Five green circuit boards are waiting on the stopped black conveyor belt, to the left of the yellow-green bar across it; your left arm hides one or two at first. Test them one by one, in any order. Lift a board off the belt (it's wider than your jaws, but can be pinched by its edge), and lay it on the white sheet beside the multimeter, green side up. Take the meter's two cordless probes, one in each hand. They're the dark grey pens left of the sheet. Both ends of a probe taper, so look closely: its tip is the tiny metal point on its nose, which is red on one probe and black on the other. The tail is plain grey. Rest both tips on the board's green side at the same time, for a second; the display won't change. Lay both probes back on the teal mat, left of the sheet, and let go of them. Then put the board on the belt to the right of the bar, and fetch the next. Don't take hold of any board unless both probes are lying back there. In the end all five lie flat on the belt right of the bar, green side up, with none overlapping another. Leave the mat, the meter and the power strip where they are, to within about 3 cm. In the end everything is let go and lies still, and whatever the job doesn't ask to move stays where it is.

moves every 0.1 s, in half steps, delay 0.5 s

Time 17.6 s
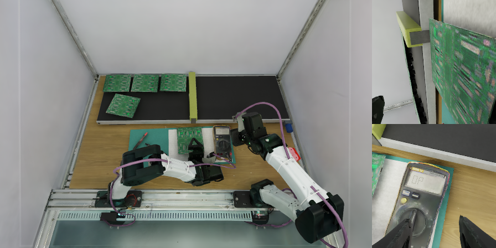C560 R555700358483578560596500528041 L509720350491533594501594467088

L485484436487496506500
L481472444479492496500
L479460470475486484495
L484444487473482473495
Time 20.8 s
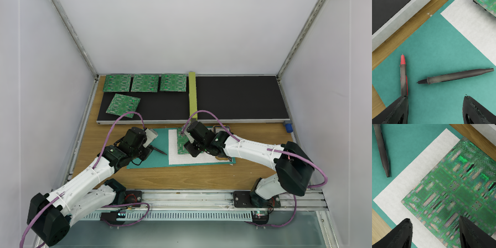C560 R501713348458582538567500575041 L454710348521578559580520444046

R437494494501484502500 L492510496488514484500
R446492496501486502500 L497502500493512485500
R453492499501488502500 L501498502496512488500
R459492499501490502500 L504496502498510491500
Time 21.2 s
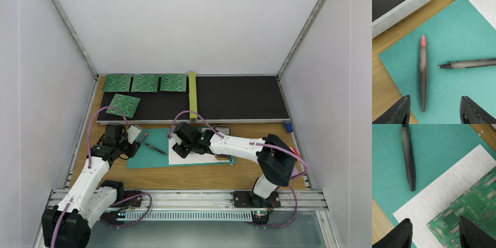C560 R488715346455584531557500582041 L441713350524581554586508449042

R460492498501492502500 L506498501498510491500
R463492498498492501500 L506500501498508491500
R466490499498494501500 L507500502497508492500
R471488505501496502500 L513500500498510491500
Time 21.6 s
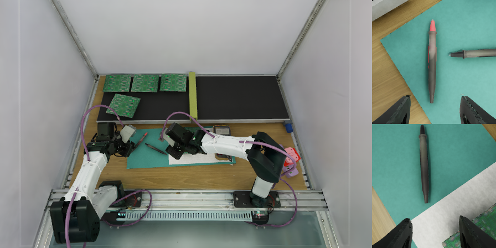C560 R480717345453584527550500587041 L435716351525583549587502451042

R477488510501500502500 L517498499498510491500
R481490508 L518496501498510491500
R482490506 L518496501498510491500
R484490505 L518496501498510491500
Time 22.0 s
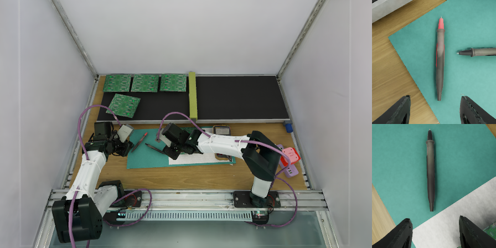C560 R477718345452584526547500588041 L432716351524583550588503453042

R487490506 L517496499498510491500
R485490504 L516498498499508493500
R490492503 L512500496499506493500
R494496499 L506500495
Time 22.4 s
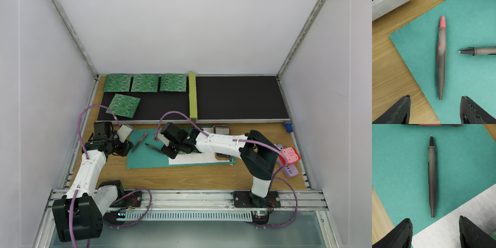C560 R475717346452584526547500588041 L432717351524584549588503453042

L502502496
R502502496 L500502497
hold
hold
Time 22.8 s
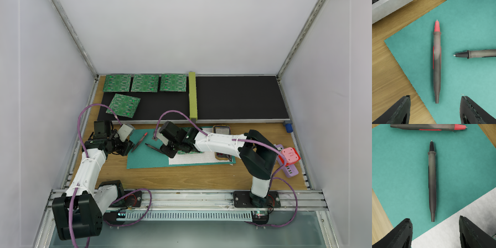C560 R474716346451583526547500588041 L434716352528583549587500450042

hold
hold
R483502508504500505500
R468504515505500509500
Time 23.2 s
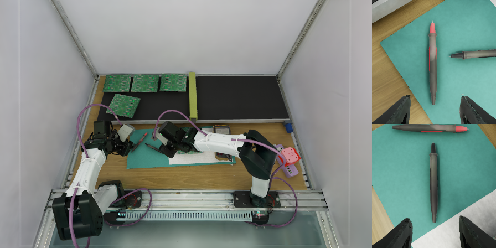C560 R473716346451584525547500588041 L435716351530582548586499449042

R452520523506498511500
R437530529507498512500
R431542532506498511500
R434544532506498511500
R444534526506500511500
R455526523505500509500
R460516521505500509500
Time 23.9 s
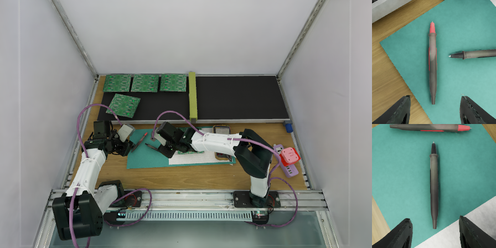C560 R471720347451584525546500589041 L435716351530582548586499449042

R462512520505500509500
R471506515506500508500
R482506509505500506500
R489504506504500505500
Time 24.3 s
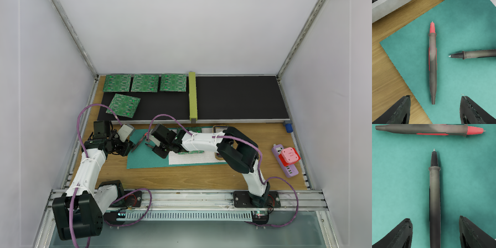C560 R464730350452584525546500589041 L435716351530582548586499449042

R491504505504500505500
R495510504
R497516502
R501518502501500502500
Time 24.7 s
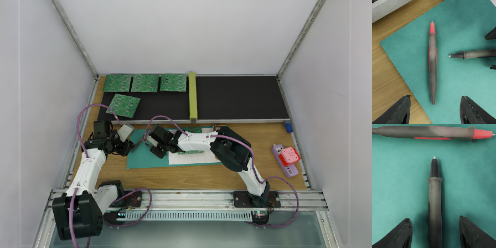C560 R461734352451584525546500589041 L435716351530582548586499449042

R504518499
R509518498
R509514498
R509514498
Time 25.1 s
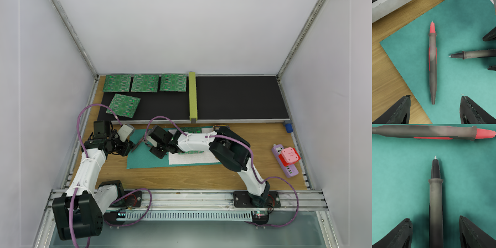C560 R460735352451583525546500589041 L435716351530582548586499449042

R509514498
R509514498
R509514498
R509512498
